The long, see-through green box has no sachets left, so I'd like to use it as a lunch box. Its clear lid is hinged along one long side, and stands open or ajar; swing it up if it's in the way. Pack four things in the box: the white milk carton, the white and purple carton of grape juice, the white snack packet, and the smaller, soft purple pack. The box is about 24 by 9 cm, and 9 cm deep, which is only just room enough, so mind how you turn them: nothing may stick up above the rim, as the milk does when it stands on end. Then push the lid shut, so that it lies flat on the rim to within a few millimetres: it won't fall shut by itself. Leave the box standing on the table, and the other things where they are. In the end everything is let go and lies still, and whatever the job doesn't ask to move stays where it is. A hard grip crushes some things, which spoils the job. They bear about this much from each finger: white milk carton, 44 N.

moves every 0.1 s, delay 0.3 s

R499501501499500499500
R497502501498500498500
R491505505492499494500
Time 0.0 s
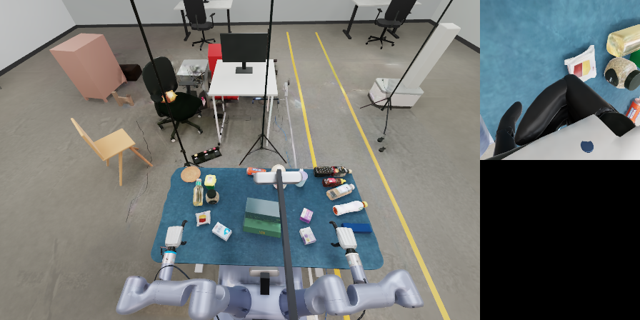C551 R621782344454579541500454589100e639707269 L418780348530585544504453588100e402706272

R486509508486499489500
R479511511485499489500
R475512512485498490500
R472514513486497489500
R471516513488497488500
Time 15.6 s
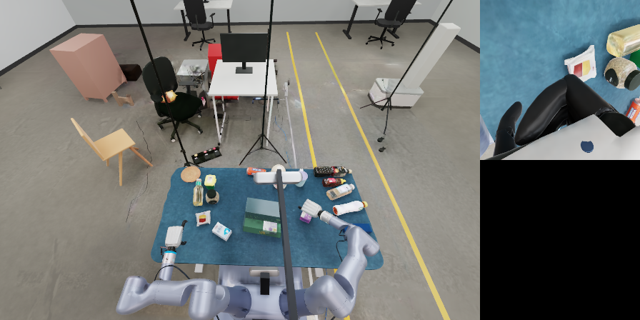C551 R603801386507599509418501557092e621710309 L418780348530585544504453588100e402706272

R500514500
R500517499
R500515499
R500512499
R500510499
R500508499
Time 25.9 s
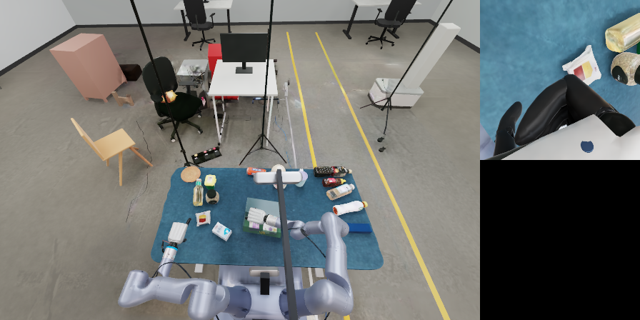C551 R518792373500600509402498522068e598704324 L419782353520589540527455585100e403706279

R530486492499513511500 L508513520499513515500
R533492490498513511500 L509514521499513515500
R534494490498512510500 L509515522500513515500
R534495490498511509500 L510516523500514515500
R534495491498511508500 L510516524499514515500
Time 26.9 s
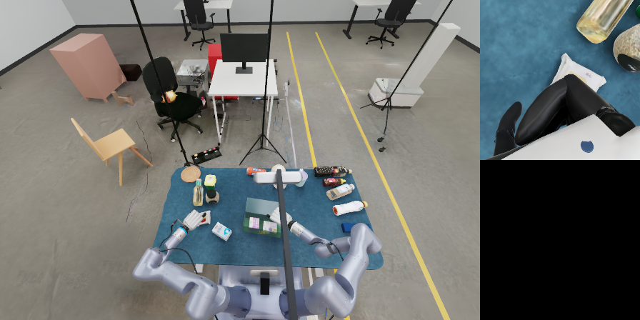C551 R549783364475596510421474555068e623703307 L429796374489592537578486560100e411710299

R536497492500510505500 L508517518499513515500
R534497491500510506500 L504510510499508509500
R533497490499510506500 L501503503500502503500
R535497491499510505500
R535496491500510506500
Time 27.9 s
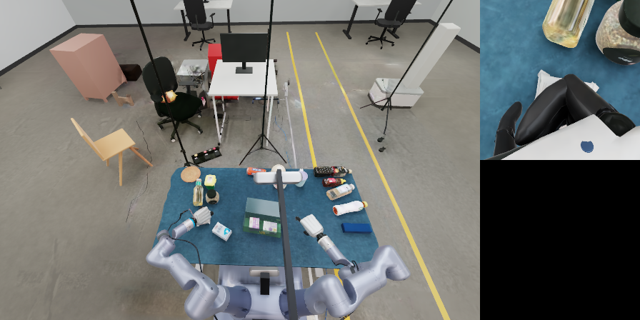C551 R585779354459589520453460579068e636703286 L434804383474588540590507543100e418713308

R535496491500512505500
R535496491500513506500
R535496491501514506500
R521497495501508504500
R517497497500508504500
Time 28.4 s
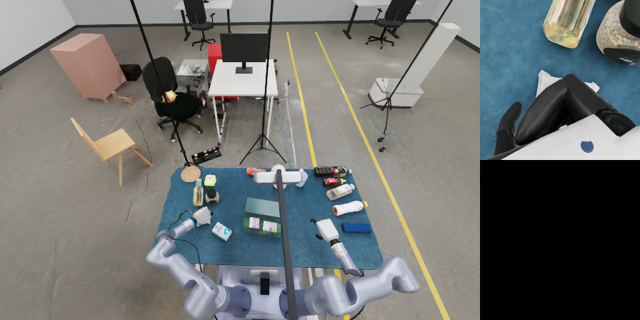C551 R602777349455584530476456587068e638703277 L433804383474588540590507543100e418713308

R519496496501510505500
R521496495501511505500
R511497498500506503500
R507497499
R509497498501501501500
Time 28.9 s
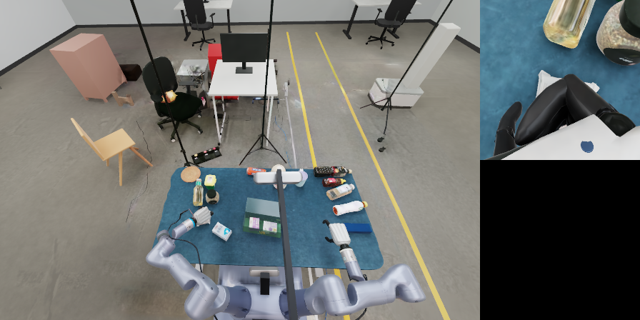C551 R614776345455580539495454589068e639703271 L433804383474588540590507543100e418713308

R511498497
R509499498
R507499499
R507499498500501500500
R507498498
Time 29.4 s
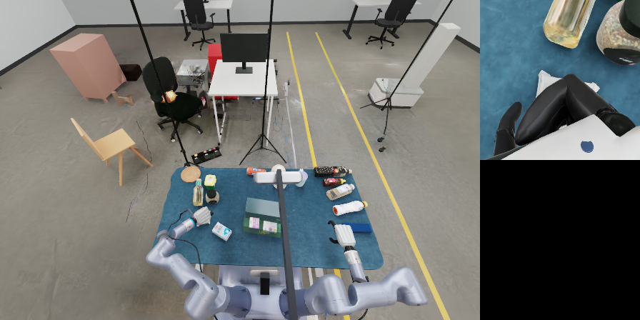C551 R618775344454579541499454589068e639702269 L433804383474588540590507543100e418713308

R507499498
R505499499
hold
hold
hold
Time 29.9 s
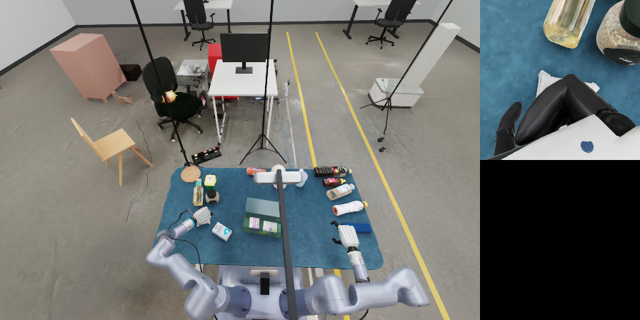C551 R621774343454579541500454589068e639701269 L433804383474588540590507543100e418713308

hold
L504508500499500505500
L509516499498500510500
L509516498497500506500
L504513498
L495511498
L491510496
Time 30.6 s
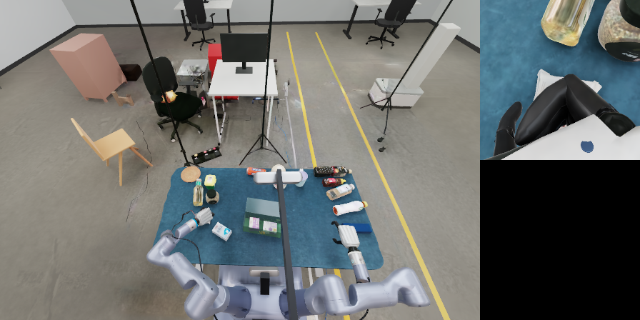C551 R621774343454579541499454589068e639701268 L435808383466586539589516543100e419713309

L492507497
L497508498501501498500
L500509498501501496500
L500510498500501496500
L501508500501500496500
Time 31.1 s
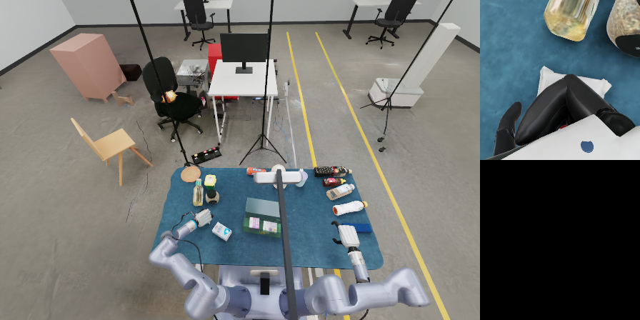C551 R621774343454579541499454589068e639701268 L432812383467586539589514543100e420718308

L501508499501500497500
L501509498500501497500
L501506499501501498500
L501503499501501500460
L502501499500500500460
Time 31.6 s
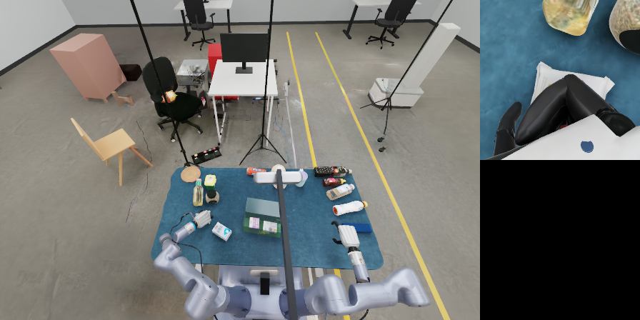C551 R621774343454579541499454589068e639701268 L432816383474588539590507543100e422727306

L501501500500500500460
L501501500499501499460
L502501499499501500460
hold
hold
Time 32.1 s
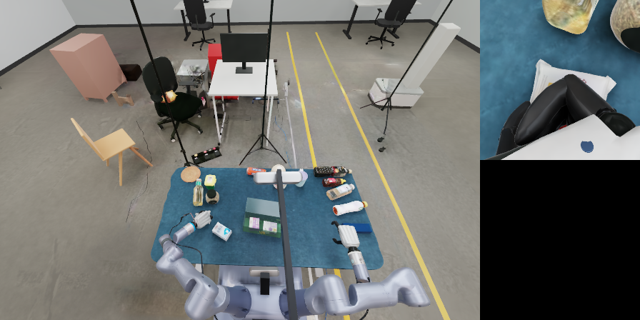C551 R621774343454579541499454589068e639701268 L432816383475588540590506543083e423730305

hold
hold
hold
hold
L501490500500501499490
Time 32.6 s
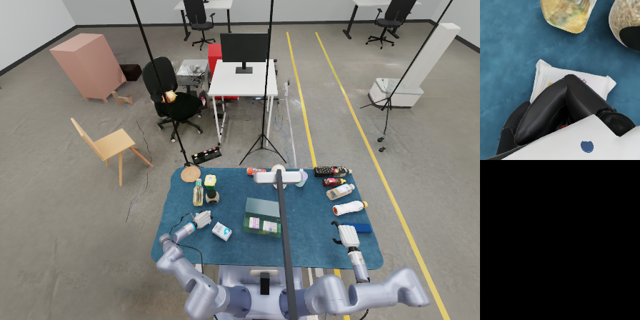C551 R621774343454579541499454589068e639701268 L432816383474588540590507543083e423728306

L502479500
L514468501502503498490
L529462500502505495490
L535469498502505495490
L532476499502503497490
L532482498500502497490
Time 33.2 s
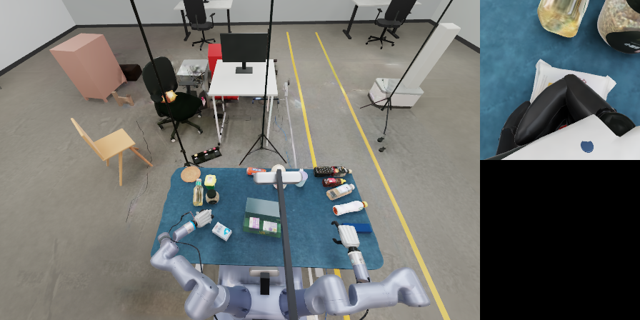C551 R621774343454579541499454589068e639701268 L438807381479588542592504538083e420718308

L533481499501503498490
L534483499501503499490
L535484498501503498490
L535485498501503498490
L534486498501502499490
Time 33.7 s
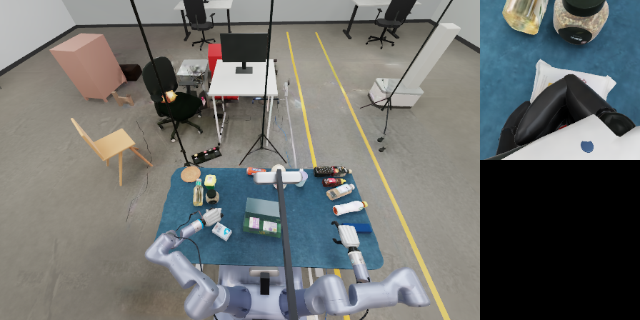C551 R621774343454579541499454589068e639701268 L454798379484588544595502532083e419706311

L535486498501503500490
L536487497500503499490
L536488498500503500490
L536488498501503500490
L537489497501504500490
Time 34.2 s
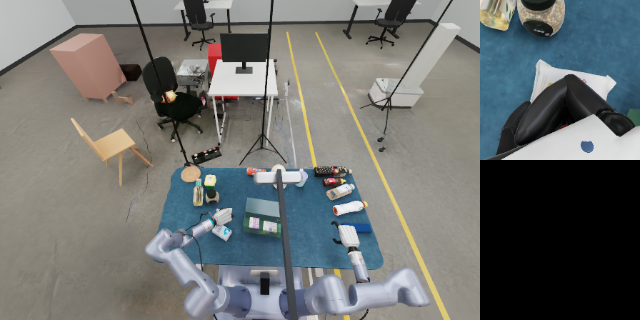C551 R621774343454579541499454589068e639701268 L472793377486588546596501527083e421700313

L536490496500504500490
L537491496500504501490
L538491496500504501490
L539493495499504501490
L539494496500505501490
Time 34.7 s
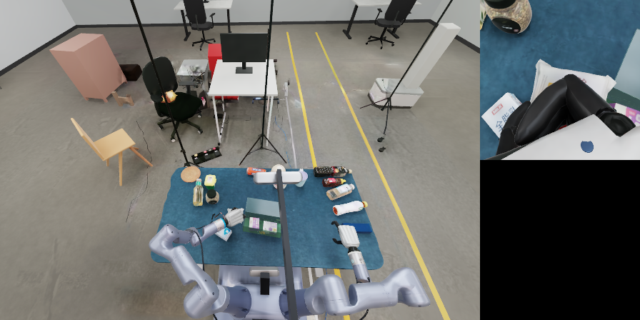C551 R621774343454579541499454589068e639701268 L489789374487587547598503521083e425698317

L536496495500505501490
L530497496499504502490
L525497497499504502490
L515497499
L512499499500502500490
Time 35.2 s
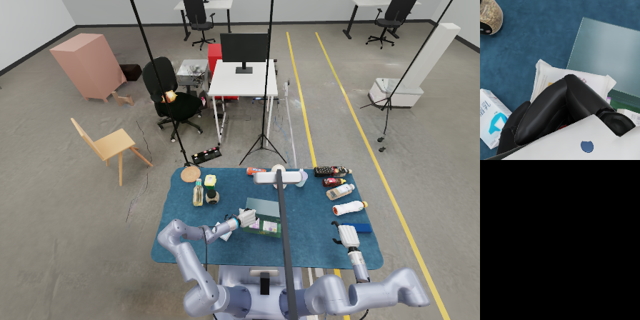C551 R621774343454579541499454589068e639701268 L506788372487587547599508513083e432697321

L512501500500502501490
L513500500
L510499501501502500490
L509499500500502500490
L509499501
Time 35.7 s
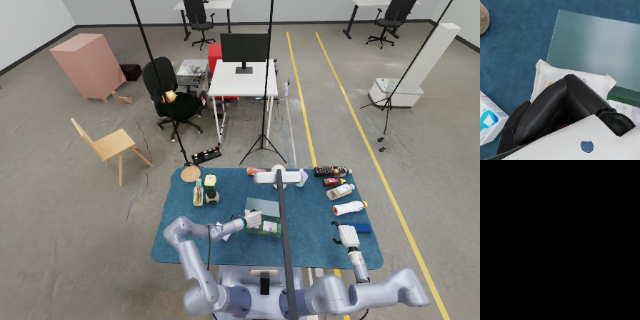C551 R621774343454579541499454589068e639701268 L512788370487587547599510509083e436697324

L509499501500501501490
L509499501
L506498501
L503498501
L502498501
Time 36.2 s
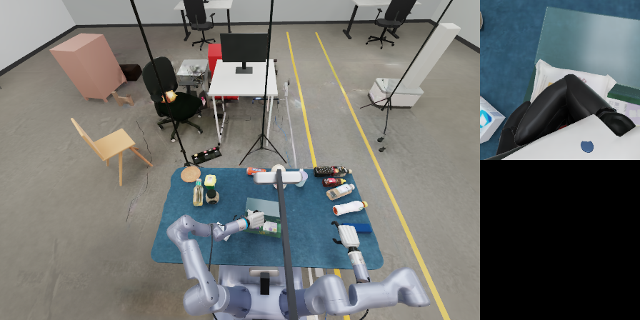C551 R621774343454579541499454589068e639701268 L516789370486587547599512506083e439697325

L502498501
L502498501
L502498501
L501498501
hold
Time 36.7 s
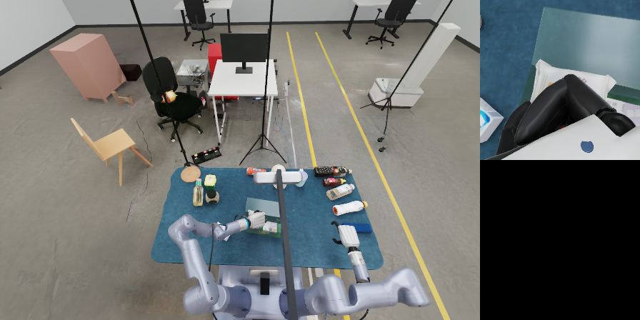C551 R621774343454579541499454589068e639701268 L517789370487587547599512506083e440697326

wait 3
L500500500500501500490
L499501500
L495510502501500502490
L493519500500500503490
L495515498
L498514499
L500515500
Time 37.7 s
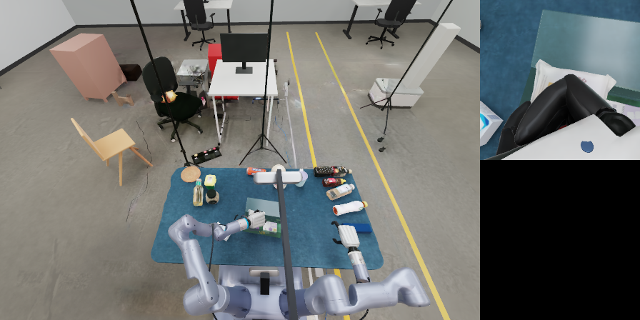C551 R621774343454579541499454589069e639701268 L516791370486587548599513506083e440699326

L499516498
L499513499
L499511500
L499506500
L499506500
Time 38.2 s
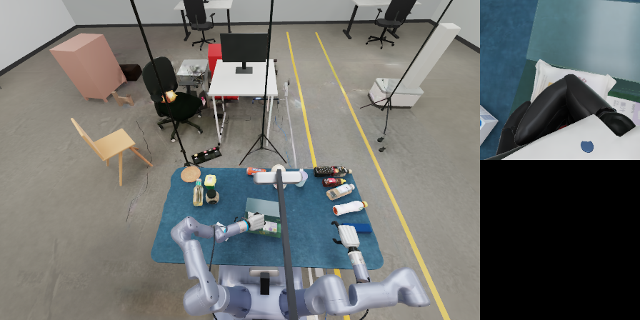C551 R621774343454579541499454589069e639701268 L516798370485587548599514505083e441704326

L499507500
L499509499
L499509499
L499506499
L499503500500500500523
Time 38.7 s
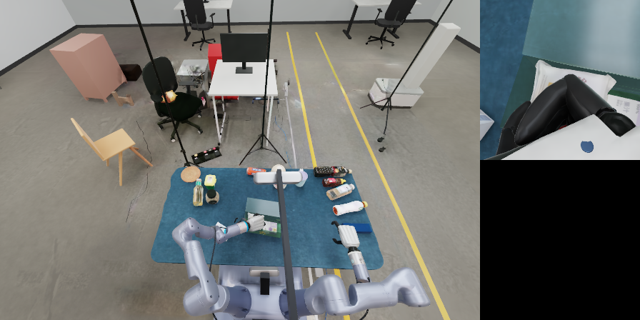C551 R621774343454579541499454589069e639701268 L516801370485587548599514506083e442707326

L500501500500500500523
L500501499500501500515
L500501499500501500505
hold
L499502499
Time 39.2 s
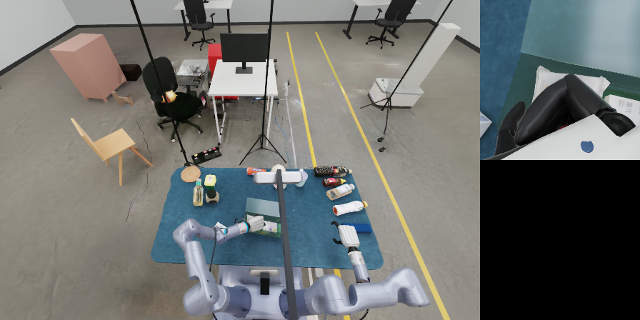C551 R621774343454579541499454589069e639701268 L516802370486587548599514505093e442708326

hold
hold
hold
hold
hold
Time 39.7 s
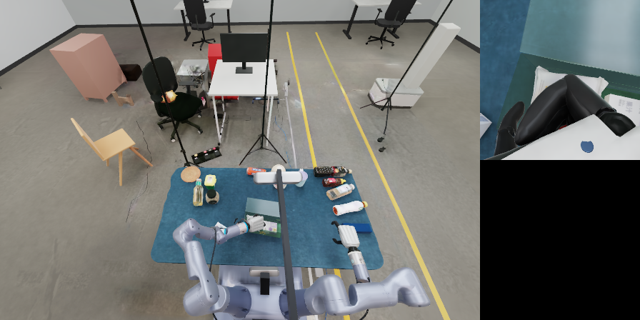C551 R621774343454579541499454589069e639701268 L516802370486587548599514505094e442707326

L500495500
L500489500
L499474501498498498500
L499462501497496496500
L493469501494492492496
L487482498490490490500
L477492498489489490500
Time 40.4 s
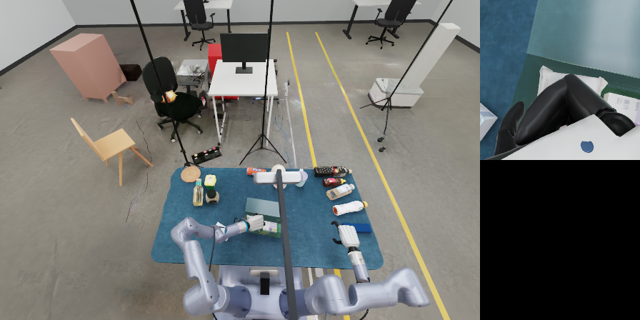C551 R621774343454579541499454589069e639701268 L515794370486589544599511508094e439703325

L473494499490489489500
L468499498490488490500
L465501499490488491500
L464504497489489492500
L462506497490489492500
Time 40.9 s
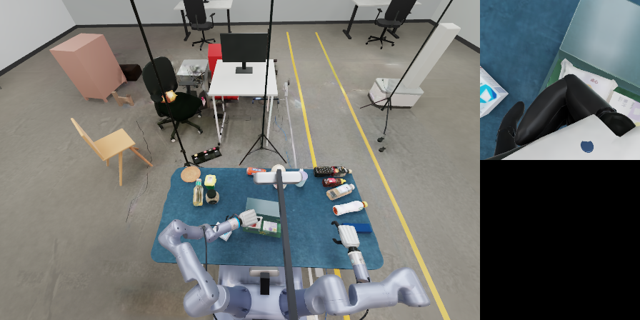C551 R621774343454579541499454589069e639701268 L504790368498597522596496527094e429698319

L462507497490489493500
L462508497489489493500
L464509497488488493500
L464510497488488493500
L467510497488489494500
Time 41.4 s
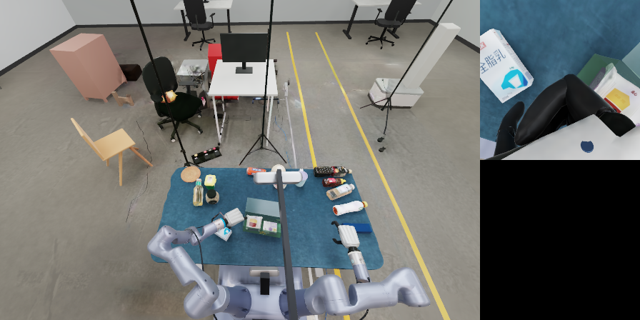C551 R621774343454579541499454589069e639701268 L487793365512599500587489549094e422698314

L471509498489490495500
L482505499494493497500
L486506499494494497500
L487506498492493496500
L486507498493493497500
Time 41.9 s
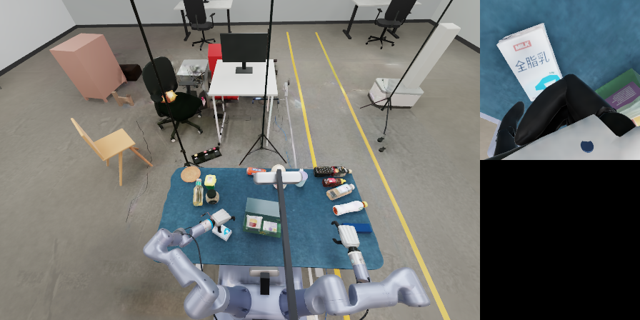C551 R621774343454579541499454589069e639701268 L472798363524596483575493566094e419699311

L492504499496496498500
L494504499497497498500
L495504500496496498500
L494506499496496498500
L495505499496496498500
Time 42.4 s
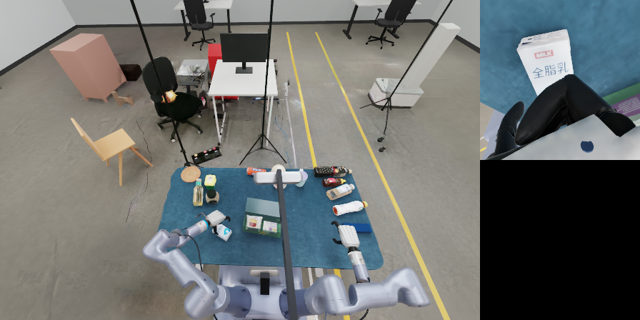C551 R621774343454579541499454589069e639701268 L468800363533591476567496574094e419700311

L494505499496496498500
L495505500496497498500
L497503500
hold
hold
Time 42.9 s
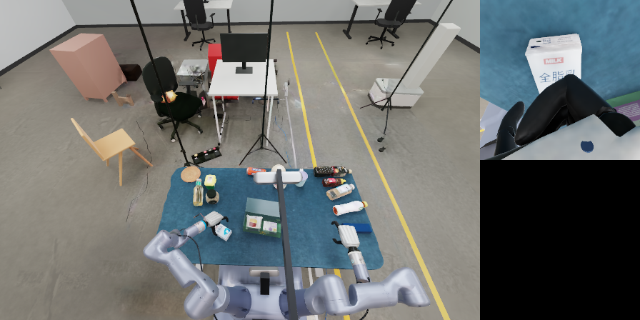C551 R621774343454579541499454589069e639701268 L465803362538588471561500579094e419702311

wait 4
L499504500
L499509500
L499514499
L499514498
L499513498
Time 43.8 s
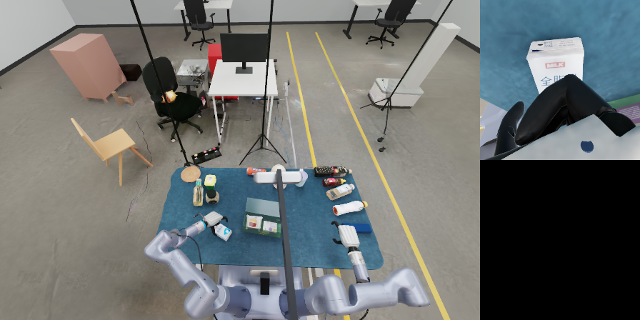C551 R621774343454579541499454589069e639701268 L464804362538588471562500579094e420704312

L499510499
L500509500
L500508500
L499508499
L499508499
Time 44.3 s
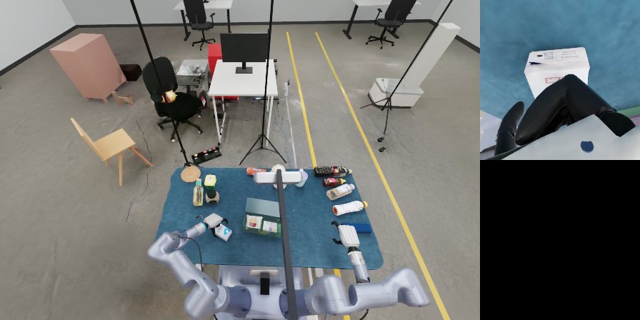C551 R621774343454579541499454589069e639701268 L464810362538588471562500579094e420709312

L499506499
L500503499500500500460
L499501500500500501460
L499501500500500500460
L500501500500499500460
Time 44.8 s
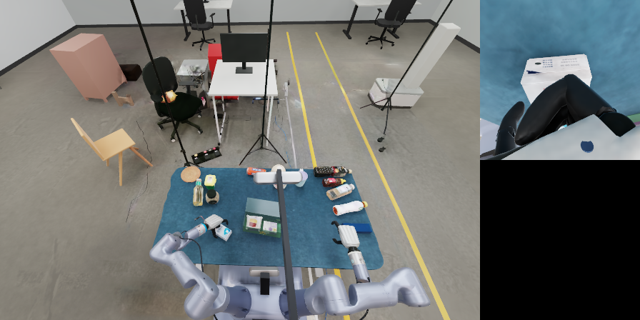C551 R621774343454579541499454589069e639701268 L464813362538588471562500579069e421712312

L500501500500499500460
L499501500500500500460
L499500500
hold
hold
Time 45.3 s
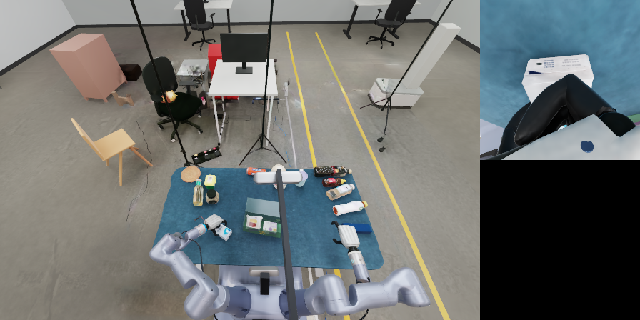C551 R621774343454579541499454589069e639701268 L464813362538588471561500579062e420711311

hold
L500488499500498500490
L500476499501497499490
L510458503502492493490
L520449506504488490490
L534450506504487489490
L545455506502487489490
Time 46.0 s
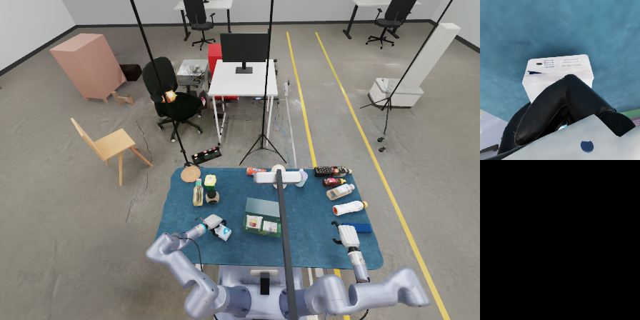C551 R621774343454579541499454589069e639701268 L464806361541587474557498582062e418706310

L546466505501490491490
L541474504501493493490
L538481504500494494490
L540483504500495495490
L541485504500496496490
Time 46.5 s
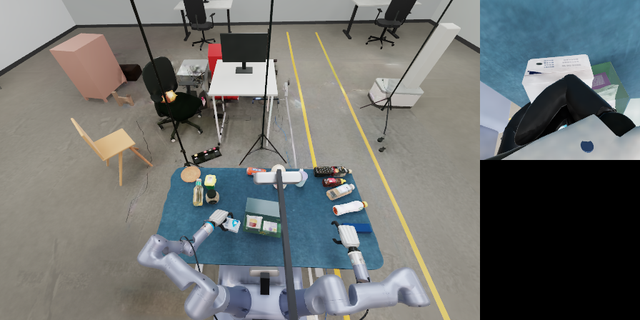C551 R621774343454579541499454589069e639701268 L481788363555583487538489592062e416699307

L541487504500497497490
L540489504500497498490
L540490504500497499490
L541491503
L541492503500499500490
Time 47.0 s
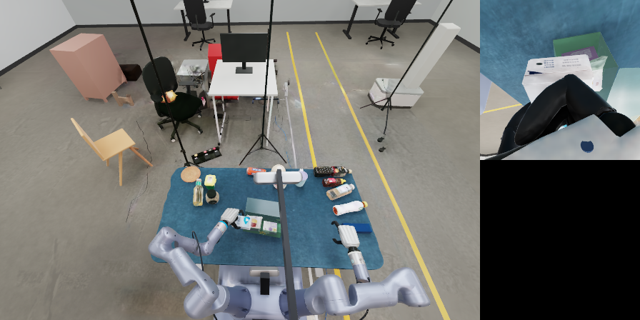C551 R621774343454579541499454589069e639701268 L499784364558581489531490595062e425701316

L540495503499499501490
L540495503499499502490
L540496503498499503490
L540496504498499503490
L537497504499500503490
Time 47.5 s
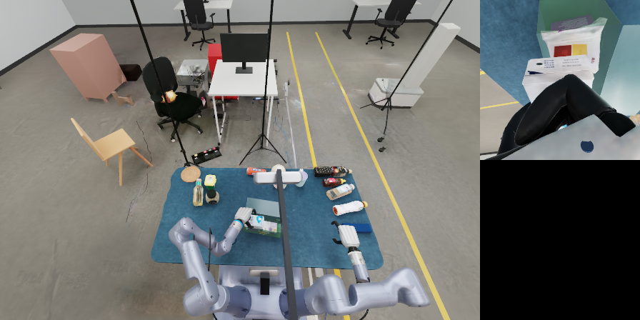C551 R621774343454579541499454589069e639701268 L518783364555582488528495596062e442702326

L531497504499501504490
L525498504499500503490
L516496504
L512498502500500501490
L512499503500500502490
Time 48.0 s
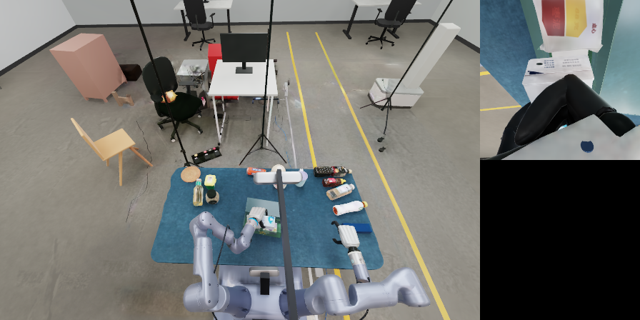C551 R621774343454579541499454589069e639701268 L534784364548586484528502596062e460700331

L515498502500500501490
L512498503500500501490
L510498503
L509498503500500501490
L509499502
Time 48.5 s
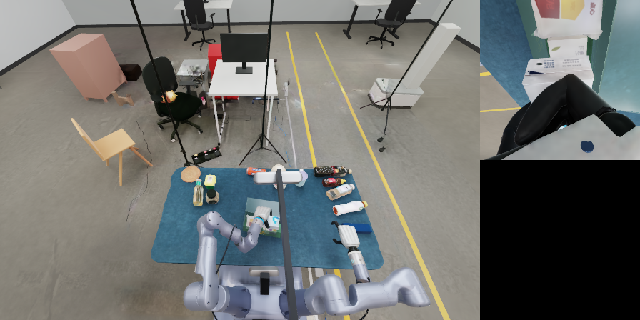C551 R621774343454579541499454589069e639701268 L539785364545587482529505596062e467700331

L510497503
L507497502500500500490
L504497502
L503496503
L501496504
